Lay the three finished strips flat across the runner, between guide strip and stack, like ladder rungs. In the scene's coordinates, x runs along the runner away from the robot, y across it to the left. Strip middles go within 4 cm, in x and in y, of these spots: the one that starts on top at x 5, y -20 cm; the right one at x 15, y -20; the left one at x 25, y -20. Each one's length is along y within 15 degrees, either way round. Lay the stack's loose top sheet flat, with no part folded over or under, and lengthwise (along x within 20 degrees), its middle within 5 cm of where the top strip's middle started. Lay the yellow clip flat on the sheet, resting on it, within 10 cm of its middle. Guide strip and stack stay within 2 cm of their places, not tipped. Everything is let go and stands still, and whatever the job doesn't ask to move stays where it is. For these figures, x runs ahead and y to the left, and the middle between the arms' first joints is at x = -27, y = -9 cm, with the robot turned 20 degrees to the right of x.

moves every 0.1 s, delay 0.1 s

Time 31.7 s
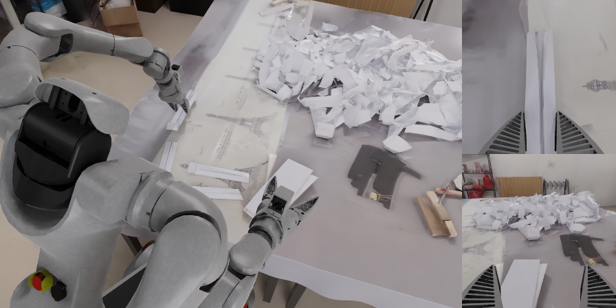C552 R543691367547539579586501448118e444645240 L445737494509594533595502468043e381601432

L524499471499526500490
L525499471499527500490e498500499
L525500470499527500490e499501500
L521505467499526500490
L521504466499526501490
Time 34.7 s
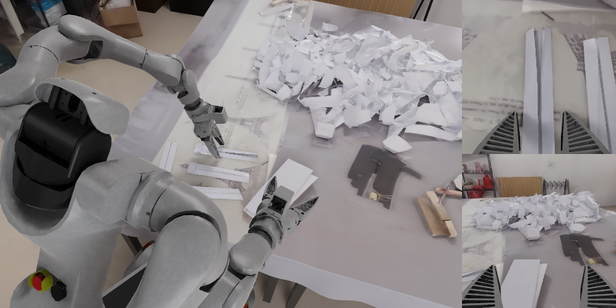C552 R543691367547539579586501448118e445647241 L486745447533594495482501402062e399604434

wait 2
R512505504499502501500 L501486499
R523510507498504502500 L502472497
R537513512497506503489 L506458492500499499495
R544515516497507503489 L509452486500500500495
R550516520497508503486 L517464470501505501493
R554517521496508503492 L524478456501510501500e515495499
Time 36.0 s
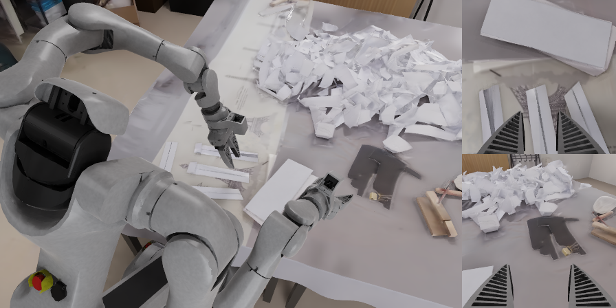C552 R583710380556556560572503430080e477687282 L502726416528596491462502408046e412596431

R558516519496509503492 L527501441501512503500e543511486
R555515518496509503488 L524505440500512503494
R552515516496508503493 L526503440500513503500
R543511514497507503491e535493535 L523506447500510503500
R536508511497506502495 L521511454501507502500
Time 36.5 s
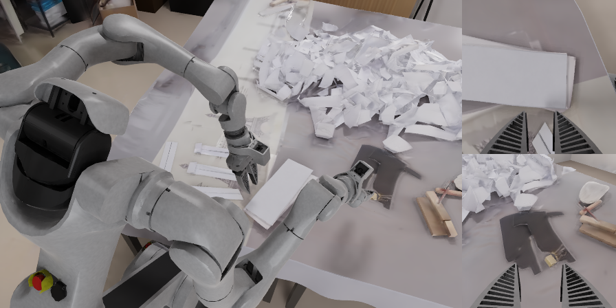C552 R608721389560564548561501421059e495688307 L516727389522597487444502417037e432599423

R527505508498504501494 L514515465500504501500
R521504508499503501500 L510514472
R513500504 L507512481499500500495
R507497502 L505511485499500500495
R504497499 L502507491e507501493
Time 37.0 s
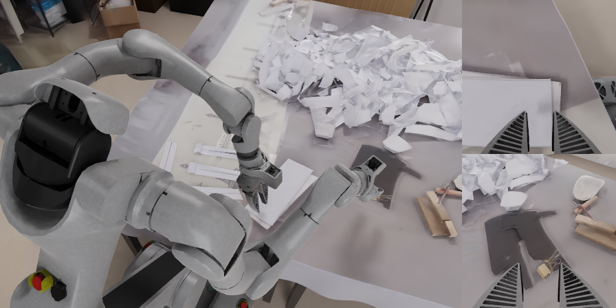C552 R617724392560567543557501418052e504686315 L523733376520597487440502420033e444604415

R503498499 L500503496e504497496
R503498499 L503498500
R503498499 L502498500
R502499499 L501499499
hold
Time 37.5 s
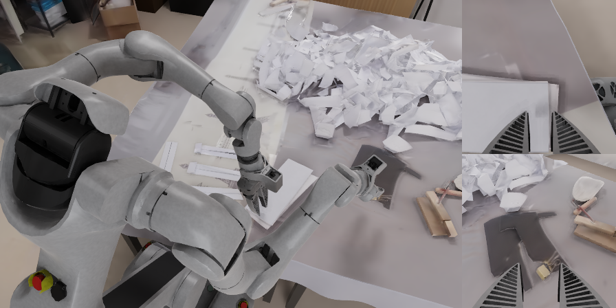C552 R618724392561567542557501418052e504685316 L523734374520597487440501420032e445604414

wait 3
L500502499
L499504499
L499506499
L499505498
L500505499500501500500e504499496
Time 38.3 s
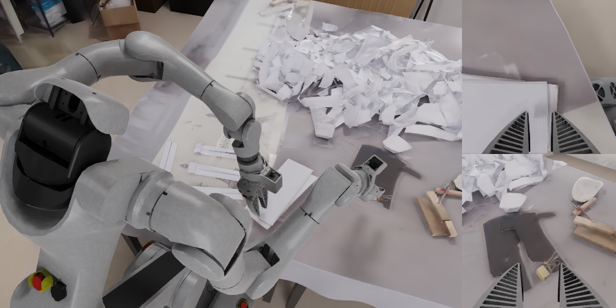C552 R618723392561567542557500418052e504685316 L522735374520597486440501420032e445605414

L500505499e504499496
L501504498
L500505498
L499507499
L500505499
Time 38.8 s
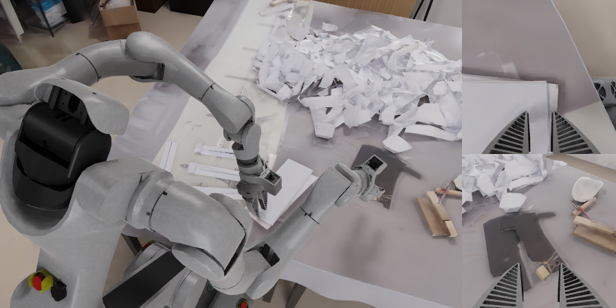C552 R618723392561567542557500418052e504685316 L522738374520597486439501420032e446605413

L500503499
L500502499
L500502499
L500502500
L500503500
L500503499
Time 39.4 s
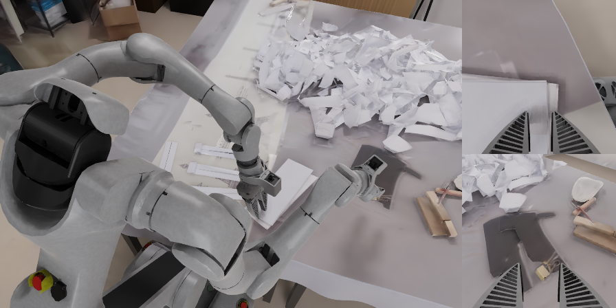C552 R618723392561567542557500418052e504685316 L522739374520597486439501421032e446606413

L500502499
L500500500
hold
hold
L500499500
L499498500
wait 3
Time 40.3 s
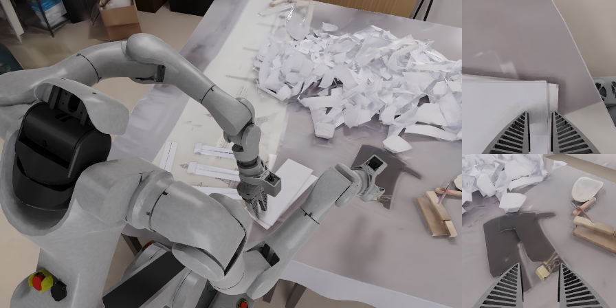C552 R618723392561567542557500418052e504685316 L522739374520597486439501421032e446606413

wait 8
L500500500500500500469
L500500500500500500469
L500500500500500500487
L500500500500500500493
L500500500500500500493
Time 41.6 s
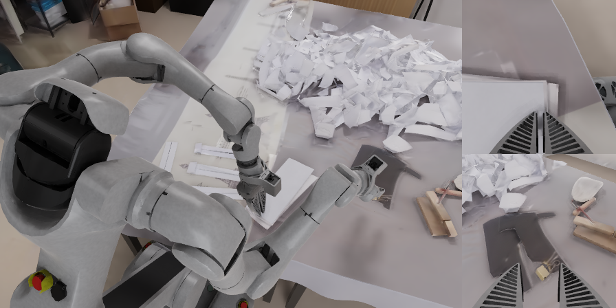C552 R618723392561567542557500418052e504685316 L522739374520597486439501421008e446605413

L500500500500500500493
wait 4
L501497501
L502494503501500499493
L504488506502499499493
L506483508502499498493
L509476512503499497493
L510472514504499497493
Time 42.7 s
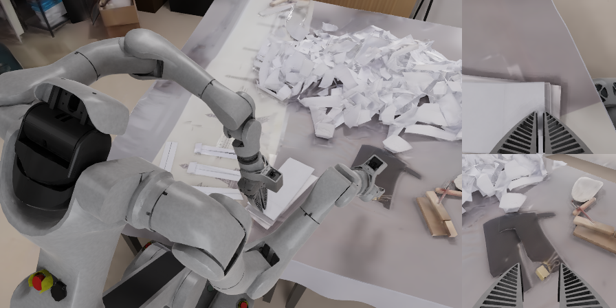C552 R618723392561567542557500418052e504685316 L524733375522597488440503420008e445602414

L513465518505498496493
L514460519505498496493
L515454523506498495493
L517449525507498495493
L518446526508497495493
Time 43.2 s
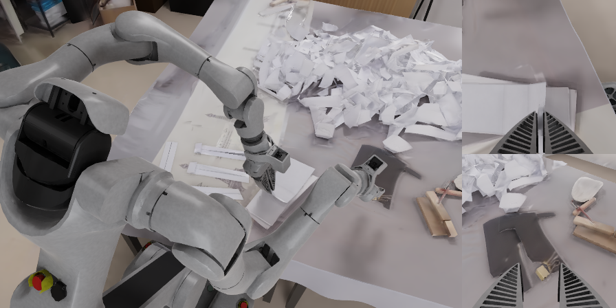C552 R618723392561567542557500418052e504685316 L530714383528596496443513419008e442591415

L519444527508497494493
L519444527508497494493e493458488
L519444527507497494493e493456484
L523440528508498493493
L521441525507498494493
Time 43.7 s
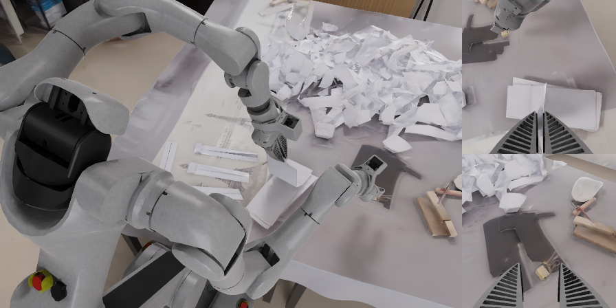C552 R618723392561567542557500418052e504685316 L538687395536593508449528419008e438574410

L515448528507497495493
L511454531507497495493
L503461535507497495493e485472489
L499465538507497495493e482473491
L496469540507497495493
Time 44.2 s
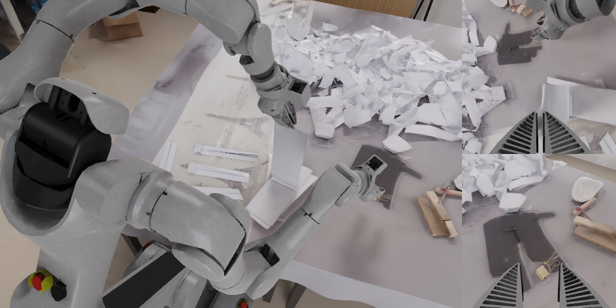C552 R618723392561567542557500418052e504685316 L542665409542588520455540420008e432561406

L490476541507497496493
L483486546506496497493
L478491550506496497493
L473497553506496497493e469495512
L470501553506496497493e468497513
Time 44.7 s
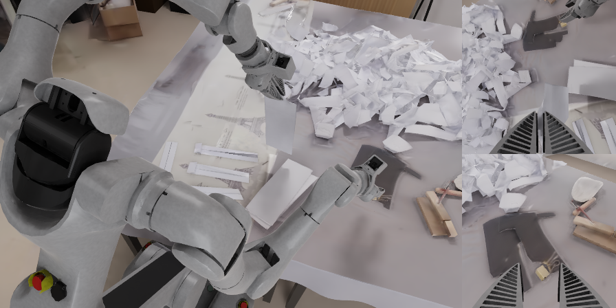C552 R618723392561567542557500418052e504685316 L533658431544584532461550422008e421556409

L471499554507496497493
L470501554506496497493
L469502553506496497493
L469502553505496497493
L469502553505497497493
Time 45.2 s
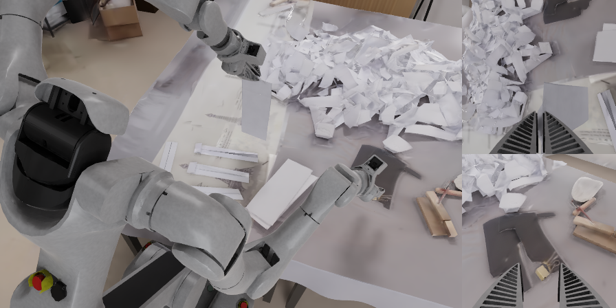C552 R618723392561567542557500418052e504685316 L517660457544578544468559426008e405557416

L468503552505496497493
L468503550505496497493
L469503552506496498493
L469503551506496498493e471518510
L469503551505497497493e471520510
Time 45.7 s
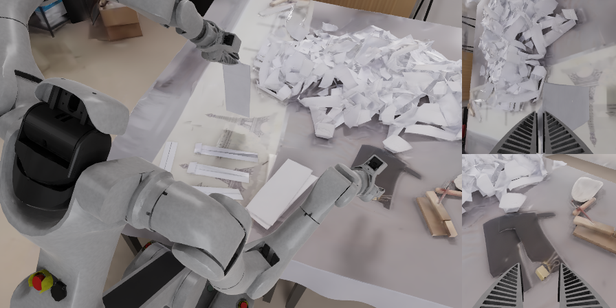C552 R618723392561567542557500418052e504685316 L501661484544572555475568431008e391562420

L464510550504496498493
L466508551504496498493
L468505552505496498493
L467505552506496498493
L467506552505496498493e481522506
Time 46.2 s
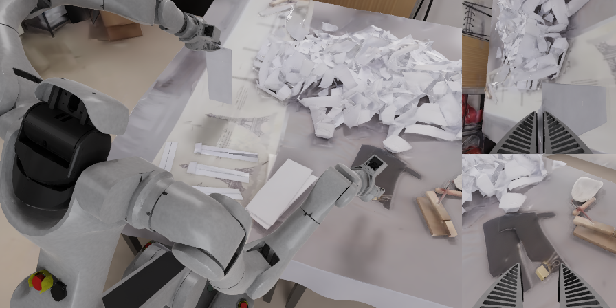C552 R618723392561567542557500418052e504685316 L483664509541565564481575436008e380570423

L467506552505496497493e483524506
L465513549504496498493
L466513546505496498493
L471512538505497498493
L472516530504497499493
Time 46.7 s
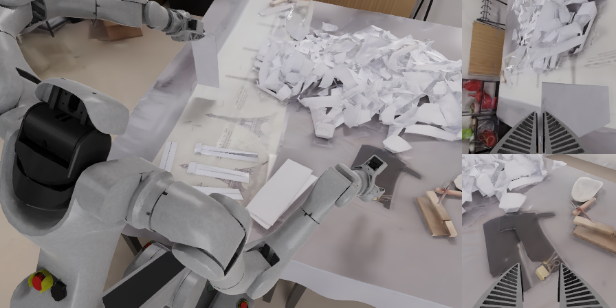C552 R618723392561567542557500418052e504685316 L467667534539557572488581443008e374579425

L475519520504497499493
L478522513504498499493e489521503
L481527500503499499493e486522501
L483533491502499499493
L487536478502499500493
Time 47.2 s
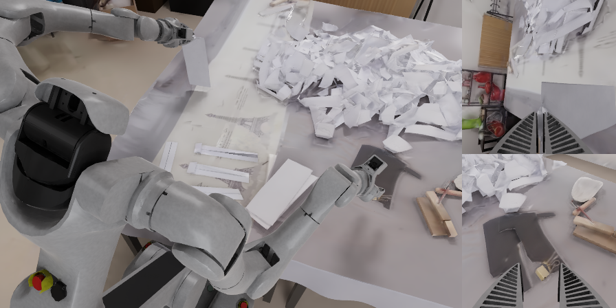C552 R618723392561567542557500418052e504685316 L456676540537551577492585448008e369587426

L489537470
L491541463502500500493
L492541461
L492543458
L492542459501500501493
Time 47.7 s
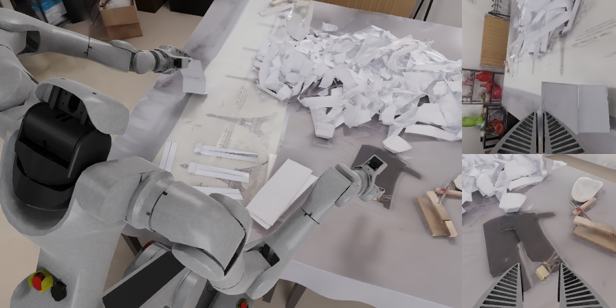C552 R618723392561567542557500418052e504685316 L452693525537548580493587451008e364596426

L491543459e495526500
L491544457500500500493e497528500
L490545457500500500493
L491544457501500501493
L493540458
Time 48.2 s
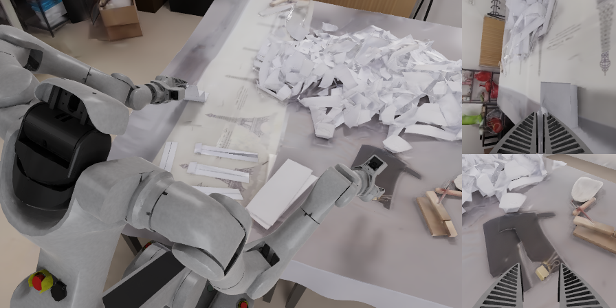C552 R618723392561567542557500418052e504685316 L449711506537545581494588454008e363607426

L494539458500501500493
L494534460501501500493
L494532460
L495528462501501500493e498532494
L495524464e494533491
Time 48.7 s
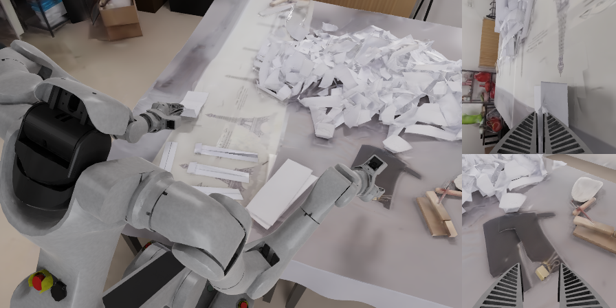C552 R618723392561567542557500418052e504685316 L446725489537542582494590457008e366619427

L488529463
L490525468500500501493
L496514479
L498512485e493518491
L498506492e492512492
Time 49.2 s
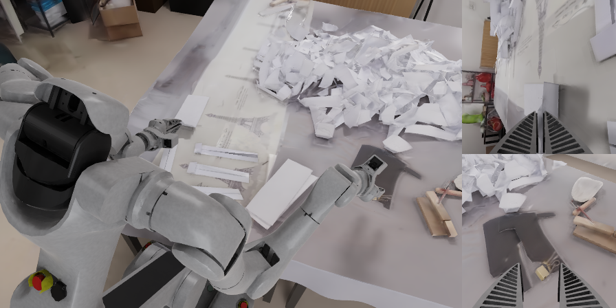C552 R618723392561567542557500418052e504685316 L444733477538541583495591458008e365630424

L493510491
L497504496
hold
hold
hold
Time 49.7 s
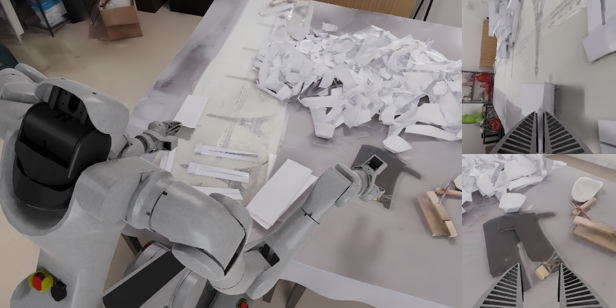C552 R618723392561567542557500418052e503685317 L443735474537542583494590458008e363633422

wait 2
R505509502499509501500 L500500500500500500519
R509517505499517503500 L500500500500500500519
R508521514501522504500 L497501490500500500516
R510521515501524504500 L494501480e487512488
R509522517501524504500 L486499483497496499500e480508486
R509520518501523504500 L475506484492493499500
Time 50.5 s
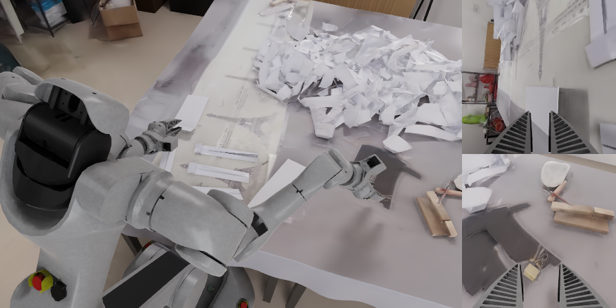C552 R624734392568571518526499403052e497677336 L443732472538540584496591459025e361634420

R508516517501520503500e512470537 L476500503489488496500
R507511516501517502500e517473529 L481492521487483494500
R507508510501513502500 L485486530486482492500
R506505510501510502500 L487485531487482492500e490477498
R504500506500505500500 L485484533487482492500e491479498
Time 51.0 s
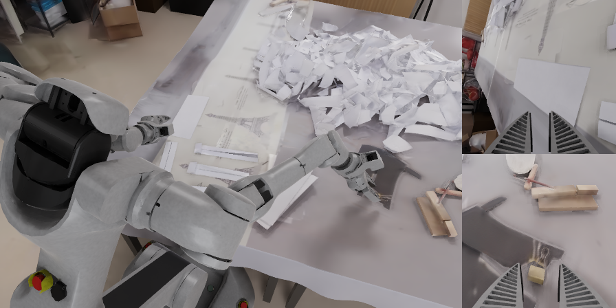C552 R627743396567575497495500400052e502665352 L433730477521556580516579441025e354626418

R503496503 L479495525485482494500
R502497500 L480491528486482494500
R501498501 L485485534487482493500
R501498501 L484484534487481493500
R501497501 L485484534487481493500
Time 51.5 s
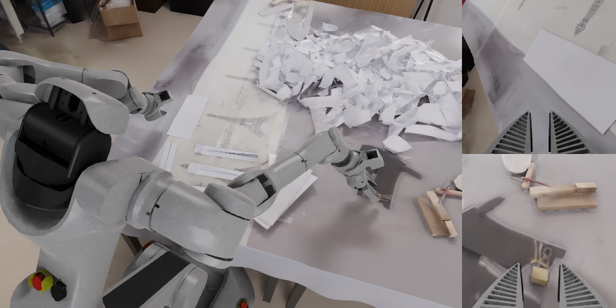C552 R628743397566575495492500400052e504662355 L424727490505574567545558432025e353616419

R501498501 L487485533488483493500
R501498501 L487485532488483493500
L489487526489485494500
L493488523491488495500
L498493512495494497500
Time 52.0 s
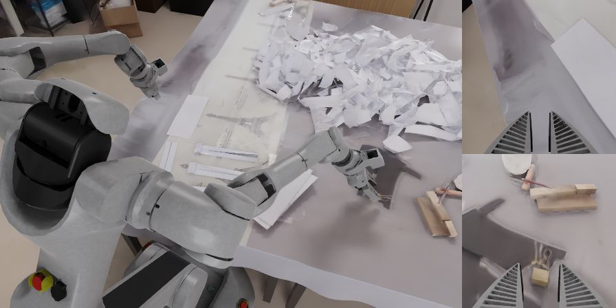C552 R628743397567574495492500400052e504662355 L416721503496587550569538438025e357611422

L502496505
L503500499
hold
hold
hold
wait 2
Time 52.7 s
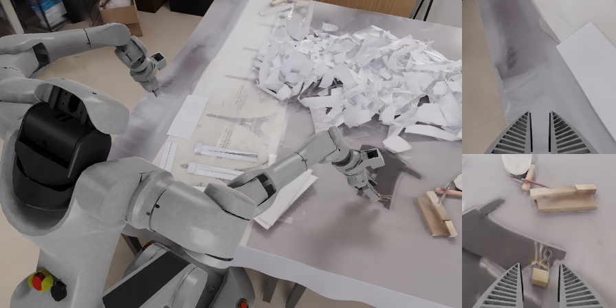C552 R628743397567574495492500400052e504662355 L416720505496588547572535440025e359610424

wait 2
R501502500
R502504500
R503505500
R503505500
R503506500
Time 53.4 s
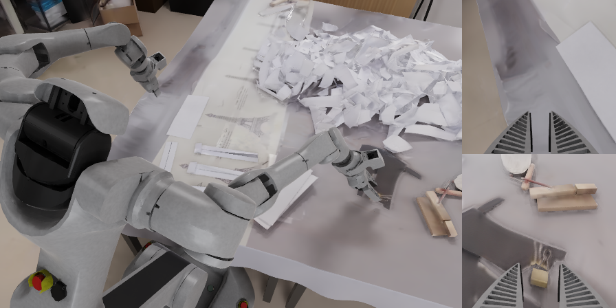C552 R629744397567574494492499400052e505662355 L416720505496588547572535440025e359610424

R503507500
R502507500
R502506500
R501507499
R501507499
